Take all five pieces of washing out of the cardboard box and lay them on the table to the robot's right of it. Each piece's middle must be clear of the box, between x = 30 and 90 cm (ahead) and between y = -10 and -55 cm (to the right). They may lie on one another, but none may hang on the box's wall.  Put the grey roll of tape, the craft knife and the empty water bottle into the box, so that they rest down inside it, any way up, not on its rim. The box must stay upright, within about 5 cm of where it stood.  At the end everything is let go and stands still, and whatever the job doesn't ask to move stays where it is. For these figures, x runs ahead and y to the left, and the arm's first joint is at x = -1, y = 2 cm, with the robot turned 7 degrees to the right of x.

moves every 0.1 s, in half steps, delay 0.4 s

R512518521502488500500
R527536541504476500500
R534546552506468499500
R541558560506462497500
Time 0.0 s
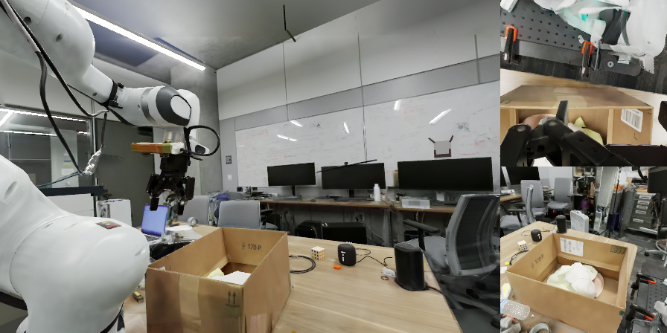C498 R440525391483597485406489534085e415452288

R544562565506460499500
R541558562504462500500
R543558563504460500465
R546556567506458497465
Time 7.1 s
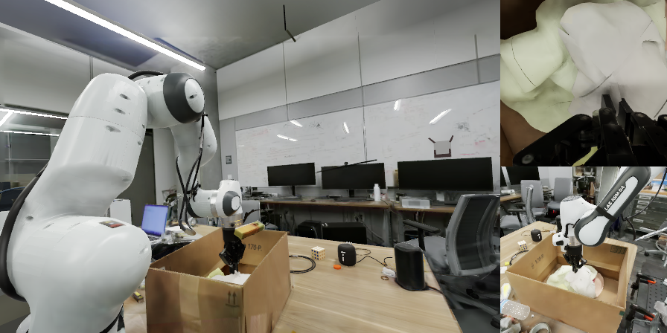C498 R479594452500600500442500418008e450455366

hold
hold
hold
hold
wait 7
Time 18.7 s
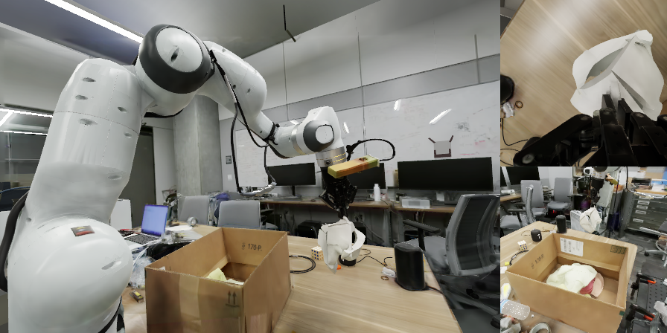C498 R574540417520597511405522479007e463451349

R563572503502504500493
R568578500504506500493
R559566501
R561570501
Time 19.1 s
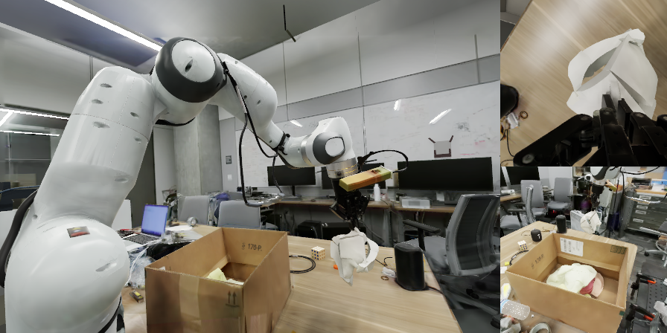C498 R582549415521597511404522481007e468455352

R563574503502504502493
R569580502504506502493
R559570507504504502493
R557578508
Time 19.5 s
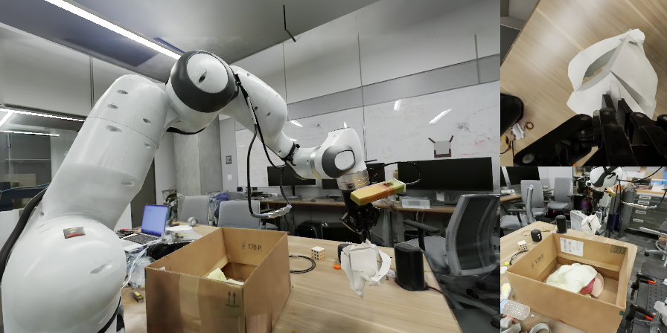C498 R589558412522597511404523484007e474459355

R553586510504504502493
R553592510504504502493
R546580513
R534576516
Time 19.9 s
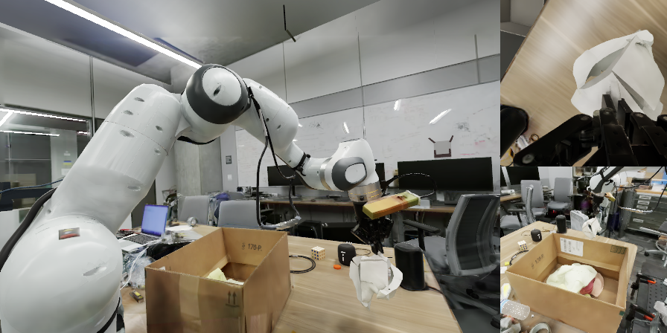C498 R596567410522597510404524487007e480464358

R525570521
R517564524
R513558523
R510552521
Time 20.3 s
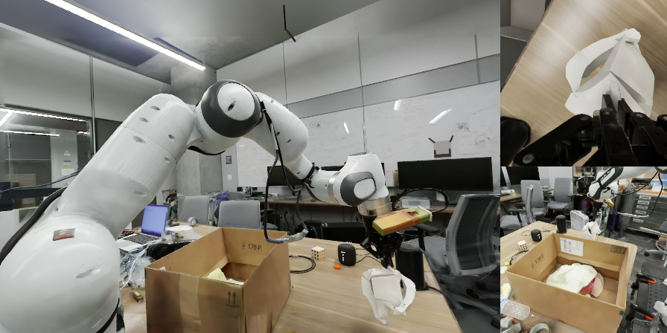C498 R601577408523597510404524488007e485471360

R510546519
R510542517
R510540517
R510538517
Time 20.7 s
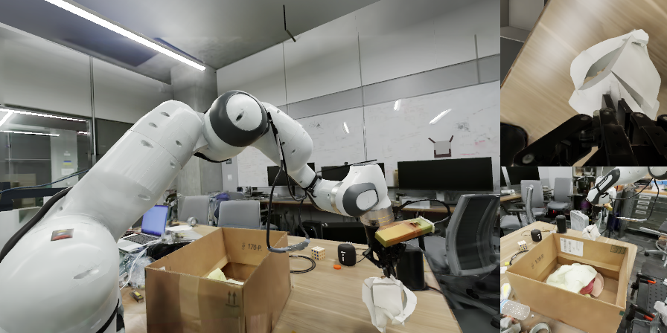C498 R602584409523597510404524488007e488475361

R510536517
R510534515504500502540
R508532515504500502540
R508528513504500504540
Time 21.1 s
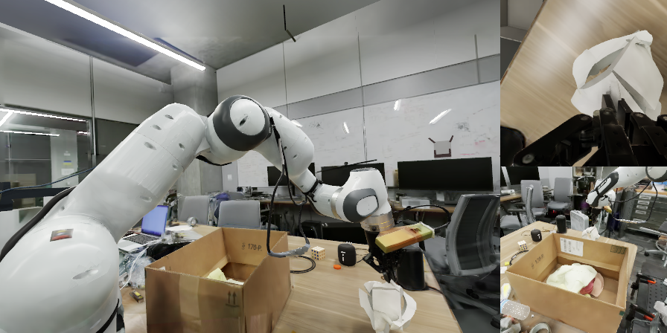C498 R603588409523597510404524488007e489476362

R506524513504500504539
R506522513504500504530
R506522515504500504522
R506522515504500504514
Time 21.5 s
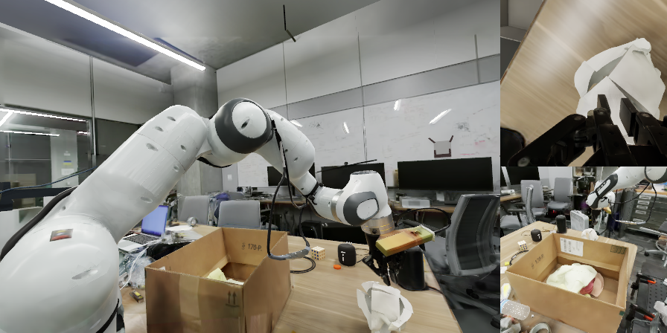C498 R603589410524597510404525488020e490478362

R505520511504500504506
R505516507
R502508504
hold
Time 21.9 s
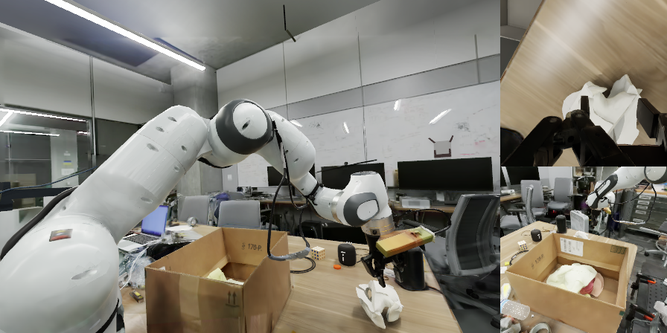C498 R603590410523597510404524488052e490478362

R498496502
R496494500
R494496499
R494498497
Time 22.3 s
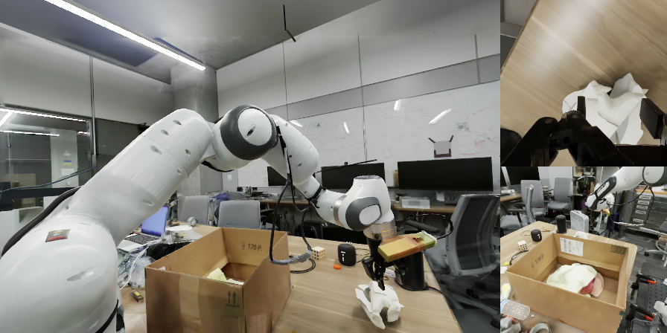C498 R604593411522597512403524489055e492481362

R494498497
R494498497
R494498497
R496498496
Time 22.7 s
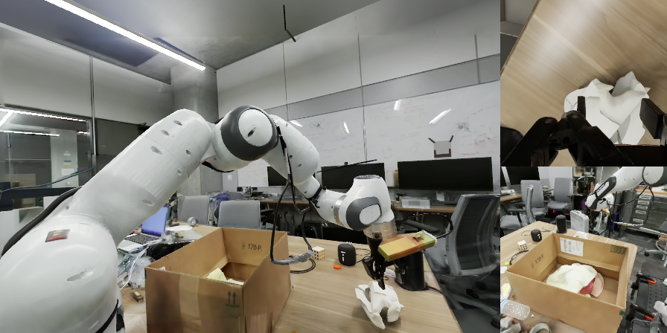C498 R604593412523597512404524489055e492481363

R496496498
R494448499
R490400499
R455378511498514502500
R418376521497526506500
R394410526495534509500
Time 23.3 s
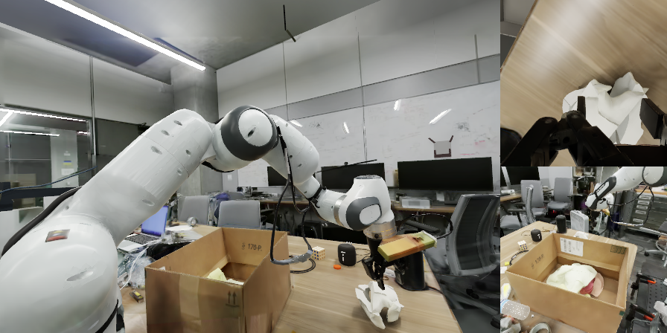C498 R604593412522597512403523489055e491480362

R382444526495536509500
R387468517495538509500
R416484502495530507500
R419484497494530505500
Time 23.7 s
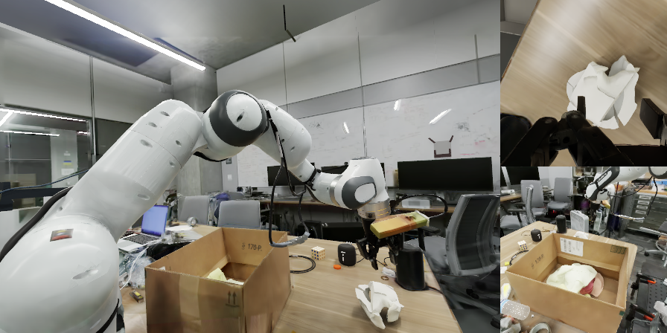C498 R600577415520597513402521495055e486473361

R419482499494532505500
R410476506495536507500
R424478505496530504500
R423478509496526502500
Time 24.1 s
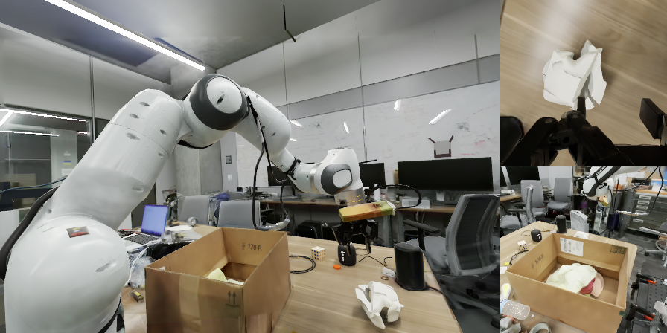C498 R585571421517598509402516509055e477465362

R420478507496524502500
R413478510494524503500
R426480506496518500500
R424480507496514498500
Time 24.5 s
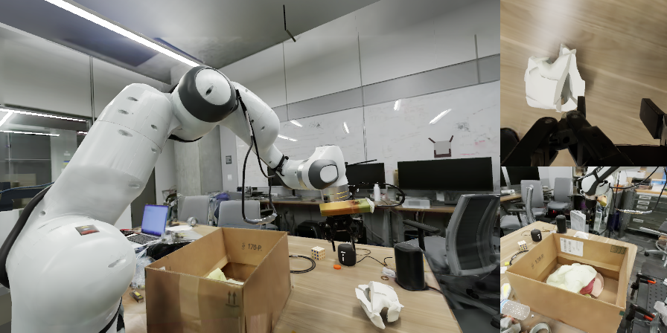C498 R574568425513599507403511522055e471461362

R420482507496510496500
R413482510496508496500
R428484506498506496500
R426484508498504496500
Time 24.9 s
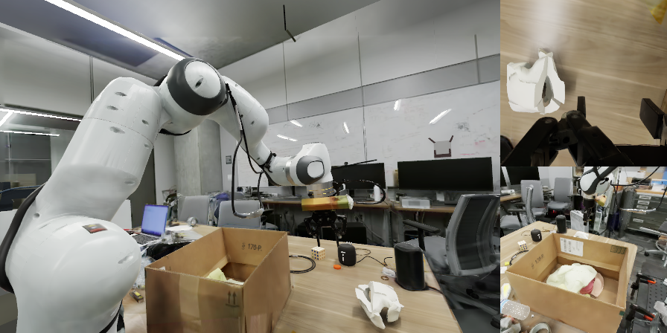C498 R562566429511599505405509531055e466457360

R425484511499504494500
R415484516499504494500
R429486514499504494500
R425486517499504494500
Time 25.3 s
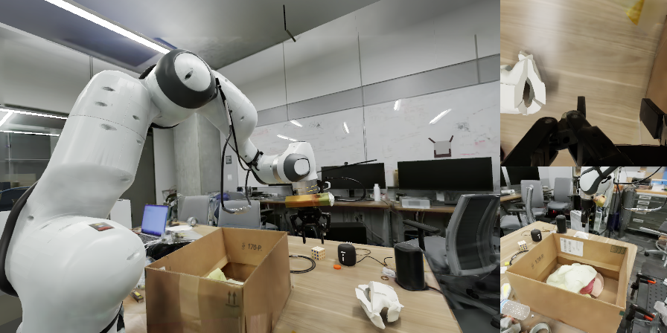C498 R551564432510599504406508532055e461454358

R425486517499504494500
R418488521501506494500
R431488516501504494500
R430490518501504494500
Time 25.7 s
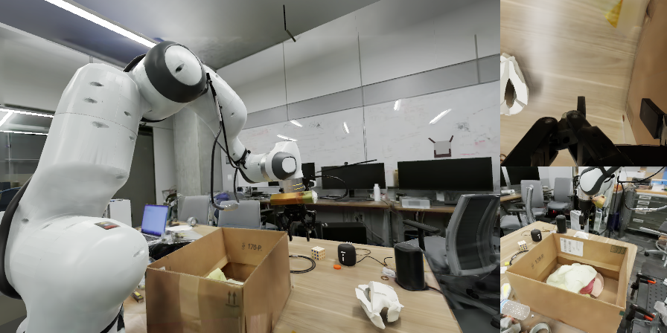C498 R539562436510599503406508532055e456451355

R428490518501504494500
R420492523501504494500
R434492518501504494500
R432500520501504494500
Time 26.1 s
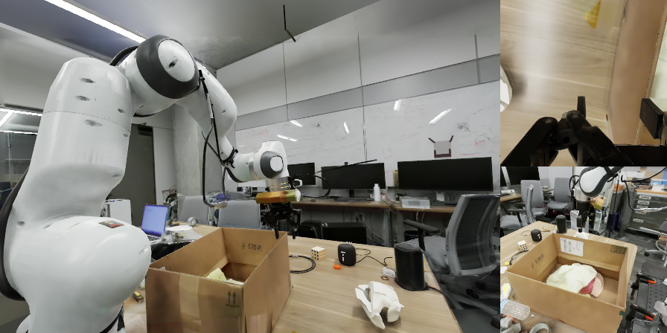C498 R528561440510599503406508532055e452449353

R430506520501506494500
R422512523501506494500
R438510521501504494500
R438518523503508494500
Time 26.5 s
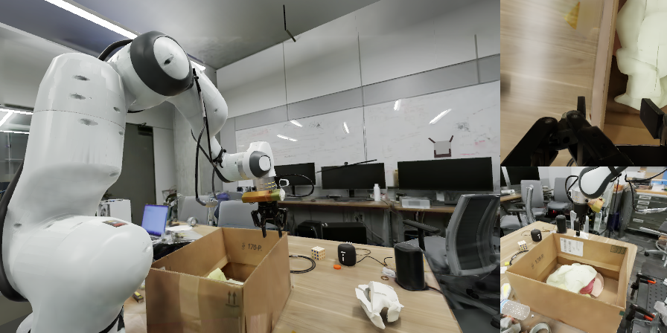C498 R516560444510599503406508532055e449447351

R440526523503512494500
R434536526504514496500
R433550528504524498500
R435560530502532502500
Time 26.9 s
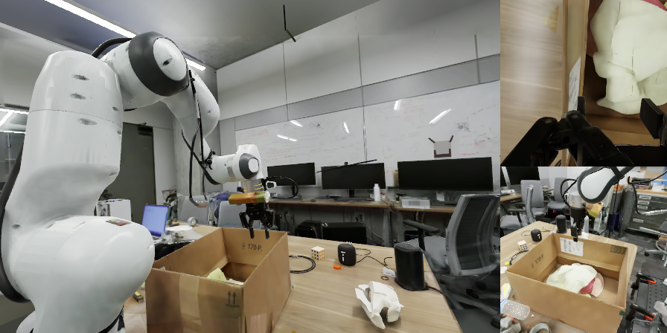C498 R505562447509600502406508533055e447447351

R449562528502534502500
R453572530502538504500
R459574531505540506500
R463572530505540506500
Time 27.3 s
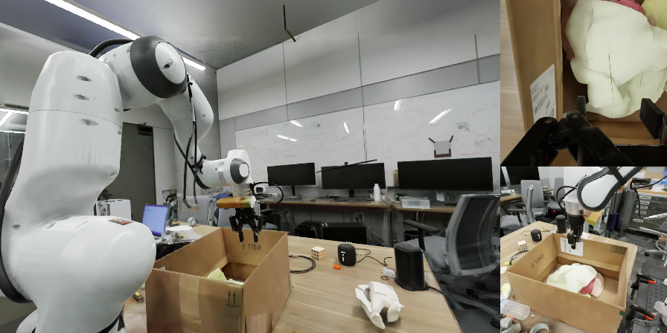C498 R494566450508600501408507539055e445447352

R477554525504530502500
R484548522504526502500
R488542519504522502500
R488538519504522502500
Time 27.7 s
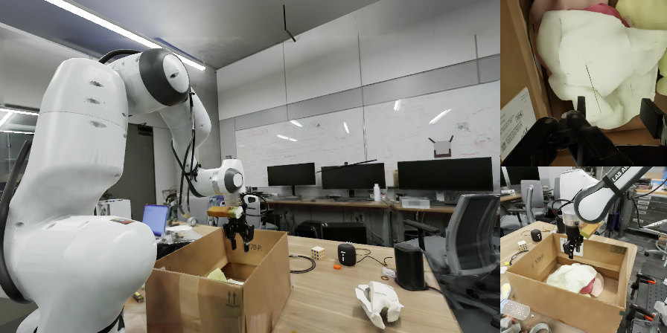C498 R486575453504600499416504554055e445449357

R490536519504520500500
R492534519504518500500
R494530519504516500500
R494528519504514500500
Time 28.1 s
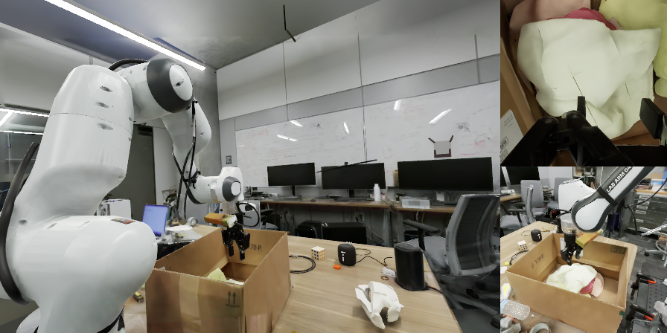C498 R482582454501600499422502563055e445451361

R496526519504514500500
R496526519504514498500
R498522518504512498500
R500516516504510498500
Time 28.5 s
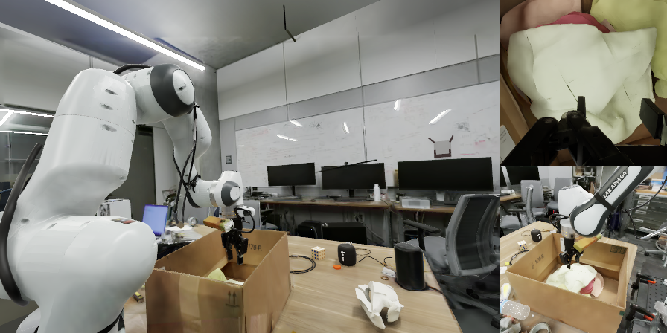C498 R480586454500600499426501568055e446452364

R500512516504508498500
R502508516504506498500
R504508516504506498500
R504508516504506496500
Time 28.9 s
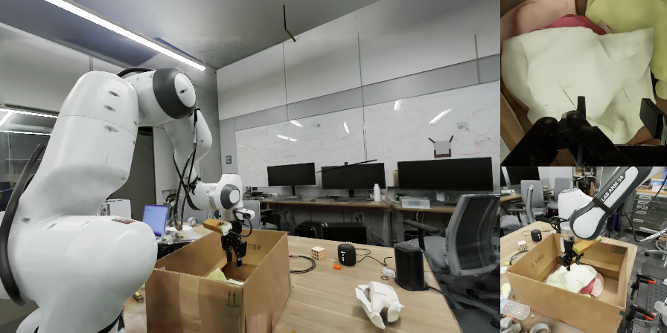C498 R479588455499600499429500571055e446453365

R504508514
R501506510
R503502506
R504500504
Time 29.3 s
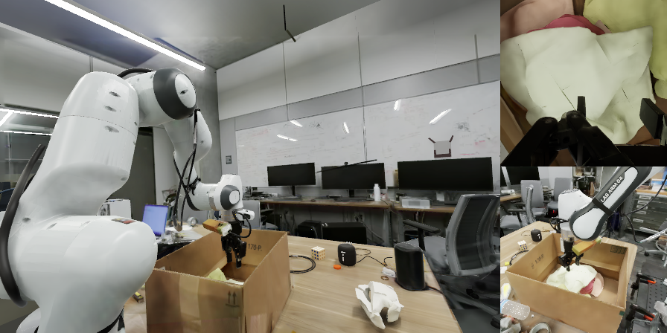C498 R479589455499600499430500572055e446453366

R506498501
R506498499
R506498497
R504500496
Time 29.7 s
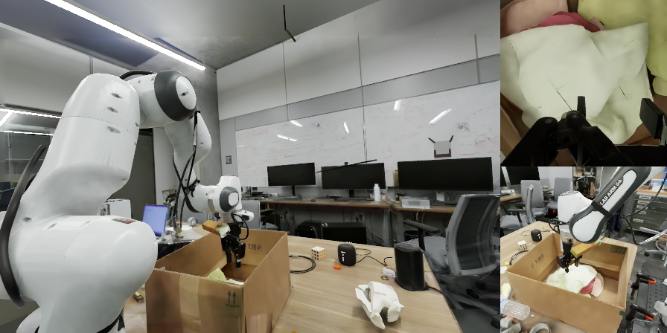C498 R479590457500600501432499573055e446454367

R502500496
hold
hold
hold
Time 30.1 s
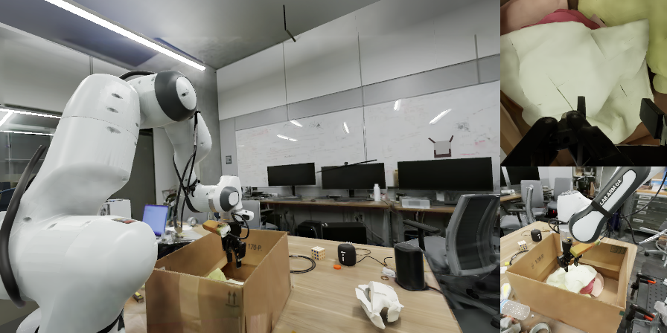C498 R479590457500600501432500573055e446454367

R500526498
R500546498
R500558500
R500560502
R498554504
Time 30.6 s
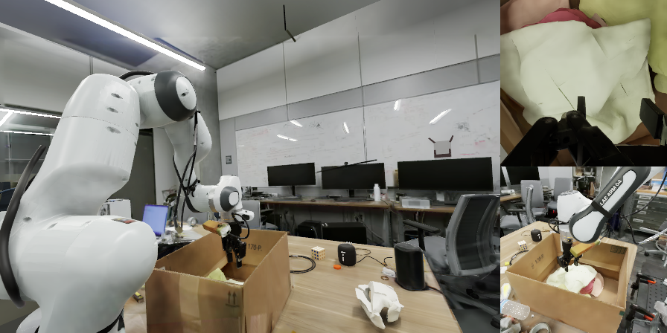C498 R480590457501600500431500573055e446454367

R497542506
R495532509
R495524509
R493522511
